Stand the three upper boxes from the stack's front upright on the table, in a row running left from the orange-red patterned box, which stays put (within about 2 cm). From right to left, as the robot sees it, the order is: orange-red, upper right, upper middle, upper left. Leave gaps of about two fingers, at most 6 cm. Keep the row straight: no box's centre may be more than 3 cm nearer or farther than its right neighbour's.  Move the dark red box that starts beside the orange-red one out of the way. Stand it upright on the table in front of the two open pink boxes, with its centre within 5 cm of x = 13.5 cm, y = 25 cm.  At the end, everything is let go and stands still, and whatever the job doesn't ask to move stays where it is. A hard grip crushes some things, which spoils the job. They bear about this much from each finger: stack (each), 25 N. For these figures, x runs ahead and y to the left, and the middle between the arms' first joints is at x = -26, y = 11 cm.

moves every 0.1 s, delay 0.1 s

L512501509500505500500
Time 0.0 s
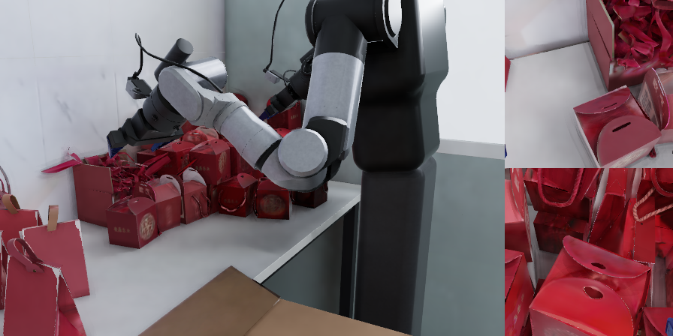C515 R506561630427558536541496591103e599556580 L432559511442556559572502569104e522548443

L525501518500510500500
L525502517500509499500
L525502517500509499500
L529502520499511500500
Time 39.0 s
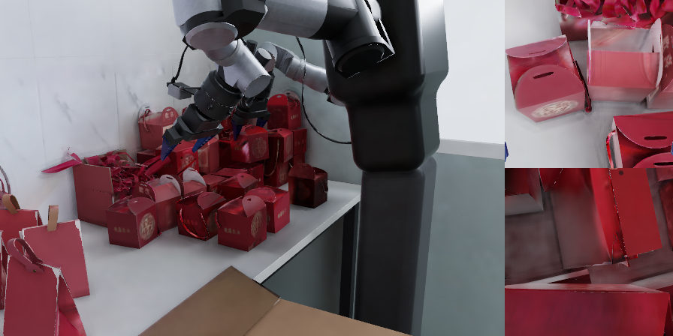C515 R493576640471591530571499571087e572529616 L455564526444571542559499580102e482483439

R498495498
hold
hold
R503500485500500500490
R506500471
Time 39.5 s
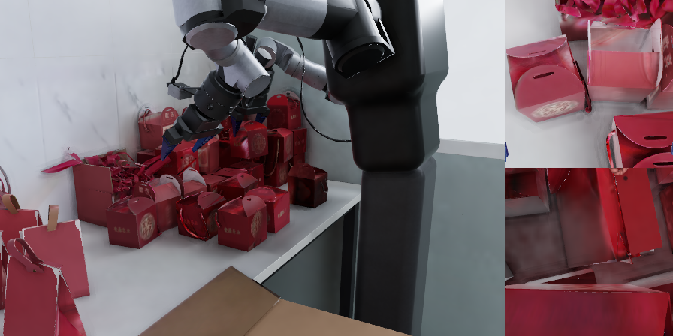C515 R494574638471591530571499570087e572529616 L455564526444571542559499580102e482483439

R505502470
R507502472e507501503
R510503468e508500504
R511503467
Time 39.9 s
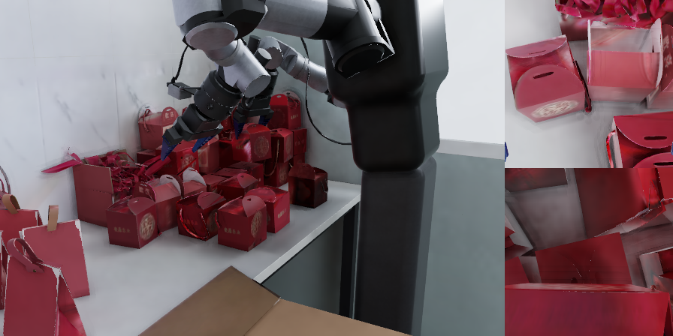C515 R497575625471591530571500570087e573531615 L455564526444571542559499580102e482483439

R507502478
R509501478
R515500473e507495508
R516501467e506487515
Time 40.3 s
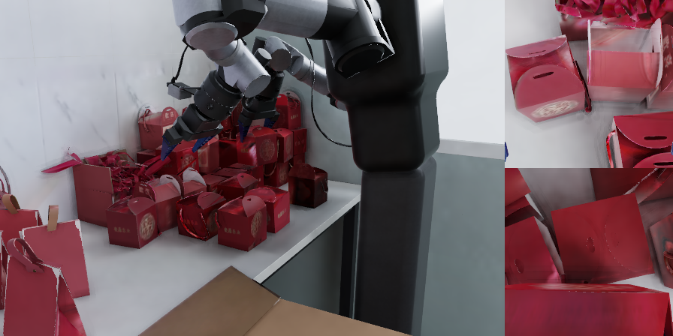C515 R501575616471591530572500570087e574532615 L455564526444571542559499580102e482483439

R509499482
R511497481
R518496476500499501490e502483514
R521495472501496500490
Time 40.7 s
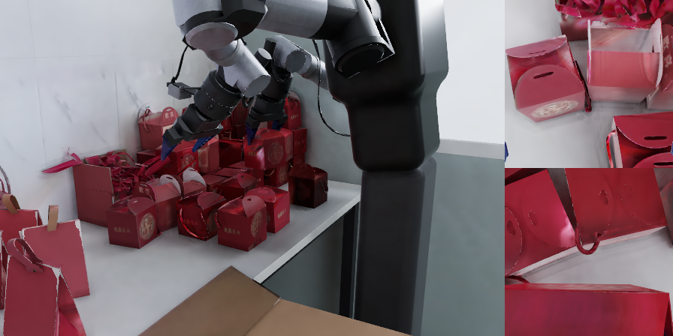C515 R507575606471591530572500570087e575527619 L455564526444571542559499580102e482483439

R513497483501497500490
R512501483500496500490
R519504477500495500490e500492505
R522506471500494500490e497490505
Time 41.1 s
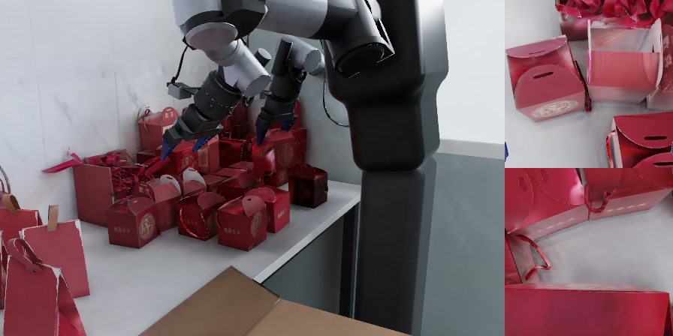C515 R513574597469591529569500573087e576523622 L455564526444571542559499580102e482483439

R512503483501496500490
R507512486500494499490
R507523482500493500490e500499500
R511530477500492499490e499500500
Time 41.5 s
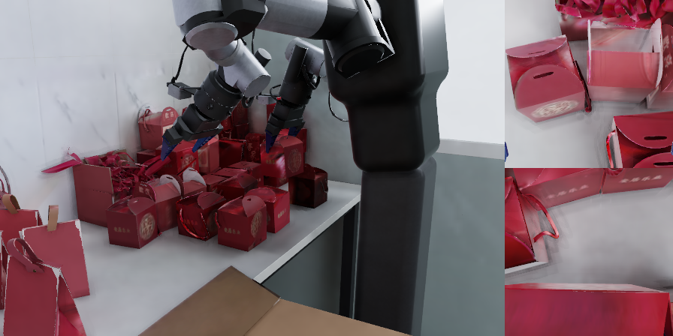C515 R519580588467591526562501578087e575522623 L455564526444571542559499580102e482483439

R507517489501494499490
R503519491500496500490
R501528490500495500490e501504498
R506533489499495498490e500504498
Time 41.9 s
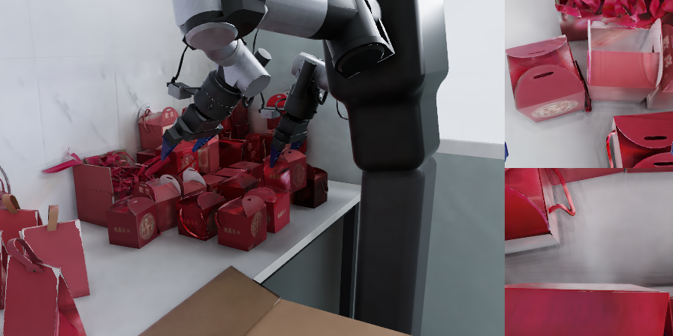C515 R520588584465590524557500582087e575523622 L455564526444571542559499580102e482483439

R502530494500497500490
R501532495500498500490
R503527496
R503519499
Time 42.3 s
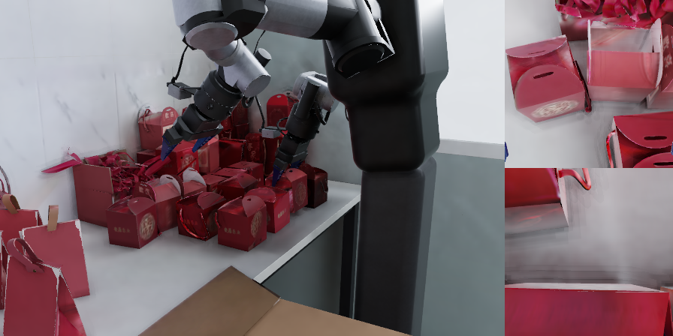C515 R520602581464590522553500585087e576526621 L455564526444571542559499580102e482483439

R501510499500499499514
R501504499500499499511
R501501499500500500506
hold
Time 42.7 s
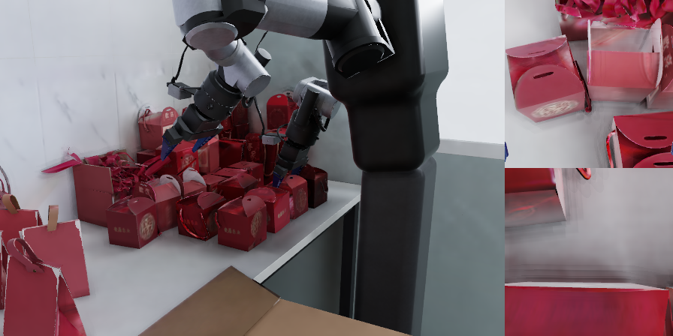C515 R520604581464590523553500585096e577527620 L455564526444571542559499580102e482483439

R502491498
R502481497
R501468498500499502500
R503461498e490482507
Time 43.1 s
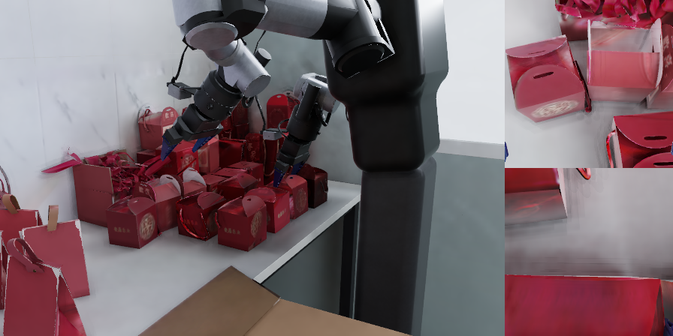C515 R522597580464591523552499585096e575525621 L455564526444571542559499580102e482483439

R504462496501500502506e486481505
R502465496502500503506
R502481497
R499494498
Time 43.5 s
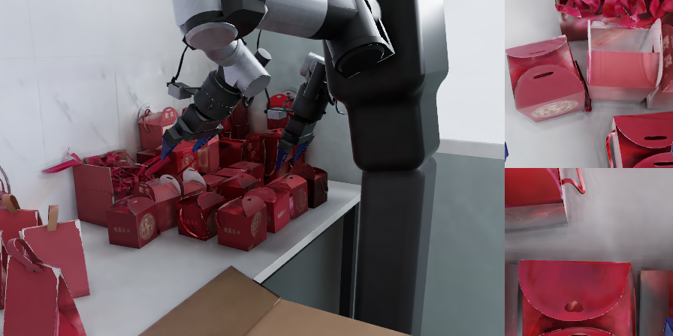C515 R523584579462589524552499585102e572520623 L455564526444571542559499580102e482483439

hold
hold
hold
hold
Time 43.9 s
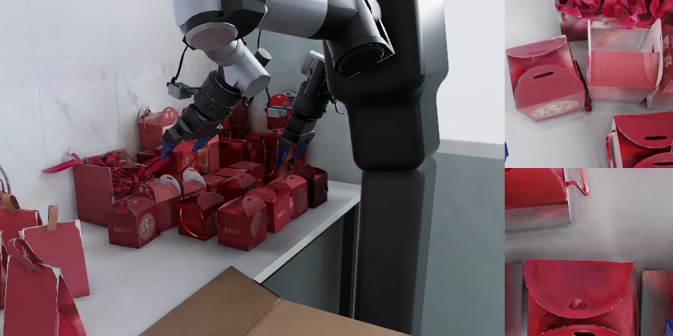C515 R523584579462589524552500585102e571519623 L455564526444571542559499580102e482483439

hold
hold
hold
hold
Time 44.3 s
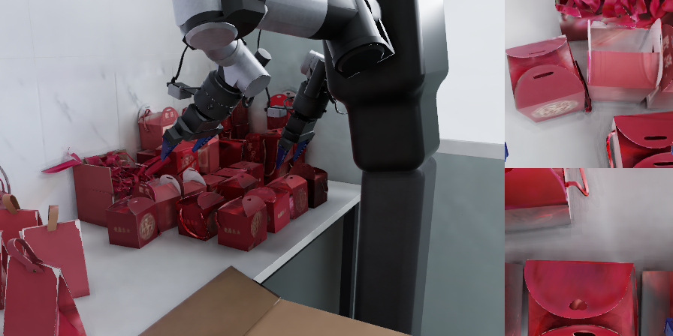C515 R523584579462589524552500585102e571519623 L455564526444571542559499580102e482483439

hold
hold
hold
hold
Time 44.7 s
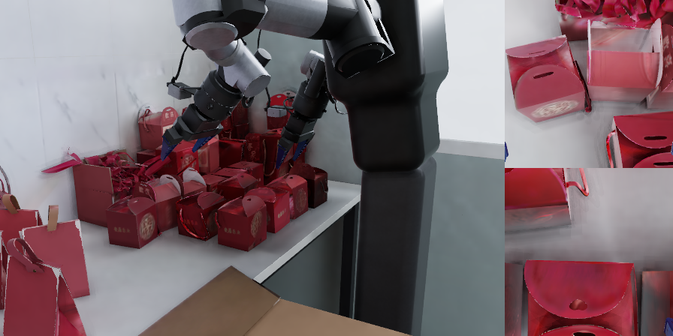C515 R523584579462589524552500585102e571519623 L455564526444571542559499580102e482483439

done
